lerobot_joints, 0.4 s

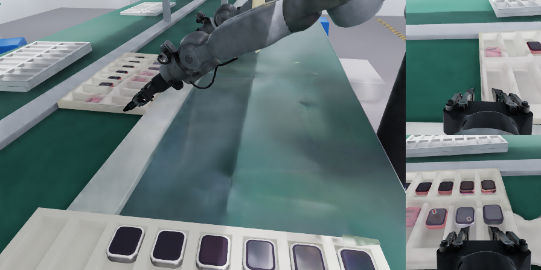R joints 161 -80 -150 32 3 -21 -7, 817 -295 20, 79 1 -61, 0 -100 -1, 38. L joints 6 -83 38 -25 -67 12 -18, 805 133 23, 79 0 -61, 0 -100 -1, 36. Camera 408 864 425, 19 -82 -54, -98 -22 -1
{"right_j1.pos": 160.7, "right_j2.pos": -80.4, "right_j3.pos": -149.5, "right_j4.pos": 31.7, "right_j5.pos": 3.1, "right_j6.pos": -20.8, "right_j7.pos": -7.3, "right_grip.pos": 42, "left_j1.pos": 6.5, "left_j2.pos": -83.2, "left_j3.pos": 37.9, "left_j4.pos": -25.5, "left_j5.pos": -67.4, "left_j6.pos": 12.3, "left_j7.pos": -18.4, "left_grip.pos": 41}

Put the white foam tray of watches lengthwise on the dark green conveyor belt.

{"right_j1.pos": 154.3, "right_j2.pos": -79.9, "right_j3.pos": -148.6, "right_j4.pos": 48.4, "right_j5.pos": 3.8, "right_j6.pos": -30.9, "right_j7.pos": -6.8, "right_grip.pos": 42, "left_j1.pos": 8.4, "left_j2.pos": -75.0, "left_j3.pos": 35.9, "left_j4.pos": -44.2, "left_j5.pos": -69.6, "left_j6.pos": 17.6, "left_j7.pos": -27.4, "left_grip.pos": 42}
